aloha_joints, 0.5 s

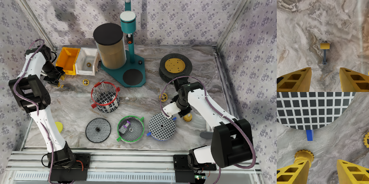R joints 16 84 56 -58 0 -105, 247 -239 81, 7 0 -100, 86 50 6, 38. L joints 15 131 114 -73 1 -57, 425 434 66, 0 0 -100, 96 -27 0, 37. Camera -84 -49 877, 48 2 -88, 1 -100 -2
[0.269, 2.281, 1.991, -1.274, 0.015, -0.987, 0.40, 0.275, 1.465, 0.985, -1.017, 0.005, -1.837, 0.40]

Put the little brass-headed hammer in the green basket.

[0.269, 2.281, 1.991, -1.272, 0.015, -0.987, 0.41, 0.258, 1.463, 0.958, -1.058, -0.004, -1.858, 0.41]
